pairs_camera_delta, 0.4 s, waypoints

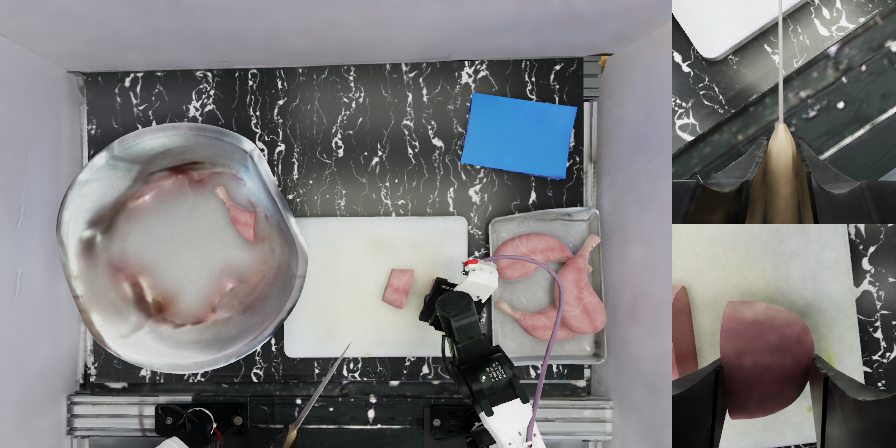R 222 159 801, 8 -43 90, 97 25 3, 54. L -88 413 757, 42 -66 62, 84 54 1, 20. Camera 852, -1 2 -100

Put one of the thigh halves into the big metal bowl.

R: position x=-143 y=-42 z=-86 rotation rx=+10.9 ry=-9.8 rz=-17.4 grip=-40 | L: position x=+0 y=+0 z=+0 grip=-20
